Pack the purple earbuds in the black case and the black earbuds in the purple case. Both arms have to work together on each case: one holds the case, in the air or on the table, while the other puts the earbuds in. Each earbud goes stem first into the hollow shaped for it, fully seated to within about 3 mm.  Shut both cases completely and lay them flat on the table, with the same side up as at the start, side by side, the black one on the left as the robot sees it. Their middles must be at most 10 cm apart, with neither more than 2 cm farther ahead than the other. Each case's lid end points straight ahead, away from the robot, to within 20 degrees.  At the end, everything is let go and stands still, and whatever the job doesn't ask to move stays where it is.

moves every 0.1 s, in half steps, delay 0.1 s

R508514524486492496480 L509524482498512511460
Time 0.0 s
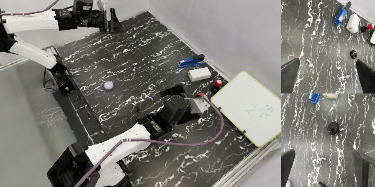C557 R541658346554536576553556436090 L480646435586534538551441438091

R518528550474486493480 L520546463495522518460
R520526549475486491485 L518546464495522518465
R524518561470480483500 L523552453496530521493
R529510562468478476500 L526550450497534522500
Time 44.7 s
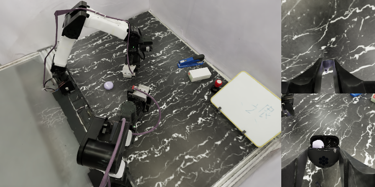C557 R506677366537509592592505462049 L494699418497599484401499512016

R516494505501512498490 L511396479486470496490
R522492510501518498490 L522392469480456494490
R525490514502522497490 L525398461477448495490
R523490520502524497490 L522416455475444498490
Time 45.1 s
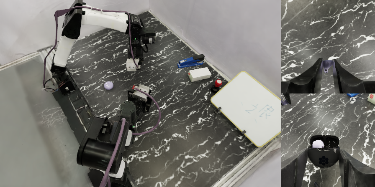C557 R507677366541508591591505459049 L498687417502598480400503501016

R524492518501526496490 L520432451473442501490
R524490518501528496490 L523444446472440503490
R525486516502528494490 L527450444472440503490
R523488515502530494490 L532450440473440501490
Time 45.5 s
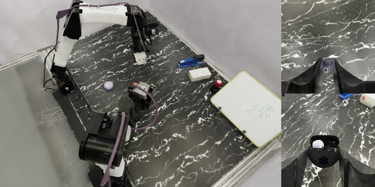C557 R510676369550507586586504449049 L503677412512595471404503471016

R520492513499530494490 L536446437471442500490
R520490513499530494490 L538444439471442498490
R520488513501532496490 L539442440471442498490
R521492511499532494490 L541440441471442498490
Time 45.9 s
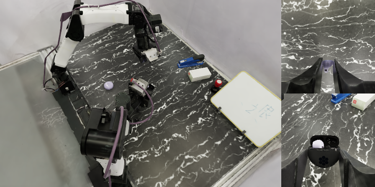C557 R511674371559505581581503441049 L507672406519592467414500450016

R520498510496532495490 L548438441470442495490
R519500508494532494490 L550436442471442493490
R519498508494532494490 L552436443471442493490
R517500506494532494490 L557432446472442491490
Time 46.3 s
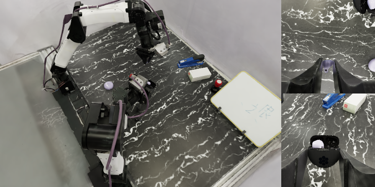C557 R513673373568503573573502431049 L512666400528589464430493429016

R514502507493532496490 L559432446470442490490
R514502507492532495490 L559434446470442490490
R514498507492532495490 L559436446470442490490
R516496505492532495490 L559438446469442489490
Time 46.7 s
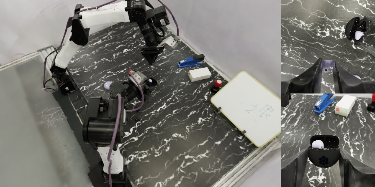C557 R514671375577501564564502423049 L518660393539585463451485414016

R516496505492530495490 L561442447470442488490
R516490505492528495490 L559448450472446489490
R516486505493526496490 L562448452474448485490
R517478506495524497490 L564450453475452484490
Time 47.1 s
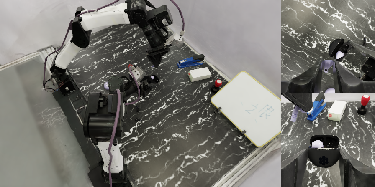C557 R517666377585497552552503415049 L524656385548580464476472407016

R516476508495522497490 L560454456476456482490
R513488506492518497490 L551460466481466481490
R509504501488512497490 L534476477489476483490
R506516499485508497490 L520478487494486484490
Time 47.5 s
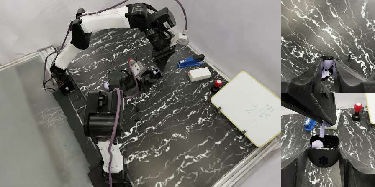C557 R519661379589494545545507411049 L529658380553577466492464407016

R503520499484504499490 L511464490497490479490
R502510501491504499490 L510448492498494477490
R501502503496502499490 L507446493500496478490
L508448491500496478490
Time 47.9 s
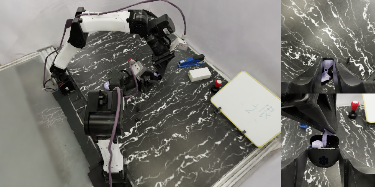C557 R519663378590496544544502410049 L529661379554577466494463407016

R501502503 L505456492501496479490
R499500504 L502460489501496479490
R499498504 L502458489500498481490
R501496503 L503458488501498484490
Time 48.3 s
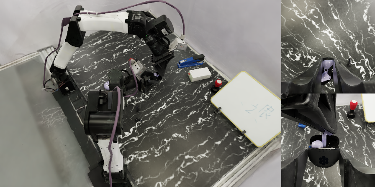C557 R519664378590497543543500410049 L529662379556576466494463407016

R501494503 L502456489500498486490
R499496502 L502458489502498487490
R499496502 L502458489500498488490
R499496502 L502456489500498488490
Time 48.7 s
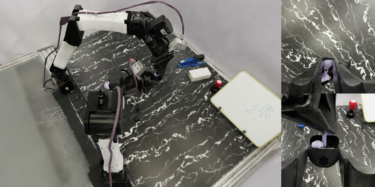C557 R519664378590497543543500410049 L529661379557575467494463407016

R499496502 L501458491500500488490
L502462494499500490490
L504468498499500490490
R499506497 L507480504500498493490
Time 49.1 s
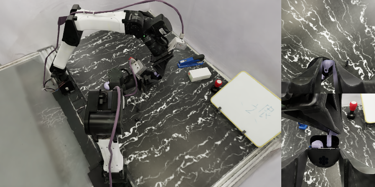C557 R519663378590496542543501410049 L529658377559573467493464407016

R499506497 L508490505
R499506497 L508498505
R499506497 L507500504
R499506497 L505500503
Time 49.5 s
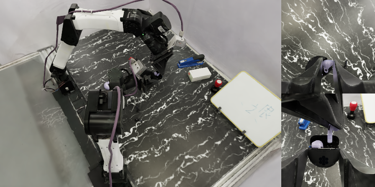C557 R519663378590496543543502410049 L529656377561572467492464407016

R499506497
R499506497
R499506497
R499506497
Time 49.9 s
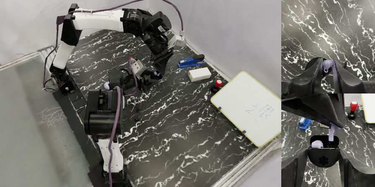C557 R519663379590496543543502410049 L529656377561572467492464407016

R499506497
R499506497
hold
hold
hold
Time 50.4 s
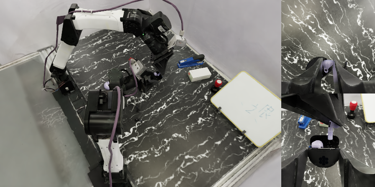C557 R519663378590496543543501410049 L529656377561572467492464407016

hold
L498508499502498501490
L497512501503498502490
L494518501506496502490
L493520503508494503490
L494516501506496502490
L497500498
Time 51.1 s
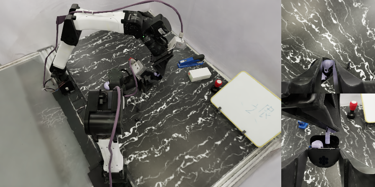C557 R519663378590496543543501410049 L529659378561574470494466406016

L498492496
L497492498
L497492498
L495494497
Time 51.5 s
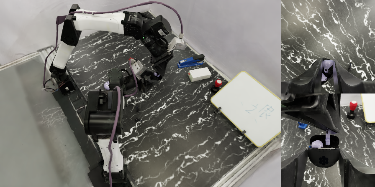C557 R519663378590496543543501410049 L529660378561574471495467406016

L495494497
L495494497
L498494499
hold
hold
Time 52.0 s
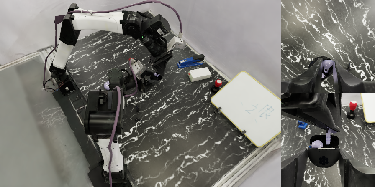C557 R519663378590497543543501410049 L529658378562573471494467406016

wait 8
L497506498
L496508495
L493510496
L493506496
L493498496
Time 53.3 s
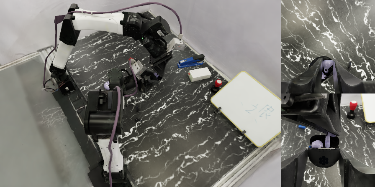C557 R519663378590497543543501410049 L528660378561574471495467406016

L493492496
L491490496
L491490496
L492490497
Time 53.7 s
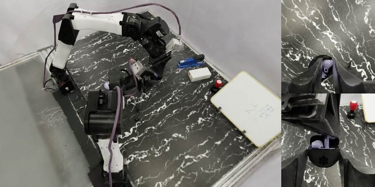C557 R519663378590497543543500410049 L527661378561574471495467406016

L495492497
L497494498
L497494498
L497494498
L497494498
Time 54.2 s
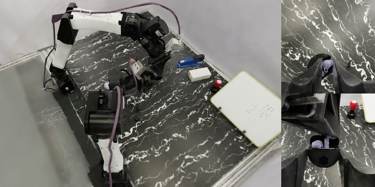C557 R519663378590497543543500410049 L527660377561574471495467406016

L498496499
hold
hold
hold
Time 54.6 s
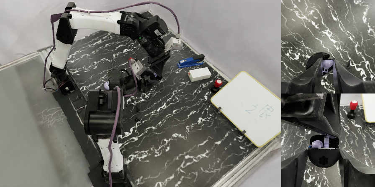C557 R519663378590497543543500410049 L526659377562573471495467406016

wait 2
L497504498
L494506498
L491510496
L492508495
L493506496
